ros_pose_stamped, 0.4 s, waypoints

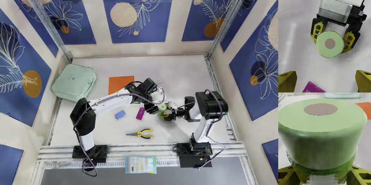R 234 -138 34, 17 96 -23, 98 -18 -3, 50. L 234 -89 142, 9 -53 -84, -98 -18 1, 70. Camera -160 -5 959, 51 1 -86, -2 -100 -3
right_pose: {position: {x: 0.2342, y: -0.1380, z: 0.0335}, orientation: {x: -0.608, y: -0.494, z: -0.471, w: 0.406}}
right_gripper: {position: 0.0500}
left_pose: {position: {x: 0.2342, y: -0.0887, z: 0.1415}, orientation: {x: 0.737, y: -0.616, z: 0.212, w: 0.181}}
left_gripper: {position: 0.0698}

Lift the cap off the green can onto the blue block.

right_pose: {position: {x: 0.2344, y: -0.1380, z: 0.0342}, orientation: {x: -0.607, y: -0.495, z: -0.472, w: 0.404}}
right_gripper: {position: 0.0433}
left_pose: {position: {x: 0.2330, y: -0.1068, z: 0.1370}, orientation: {x: 0.735, y: -0.613, z: 0.220, w: 0.191}}
left_gripper: {position: 0.0710}
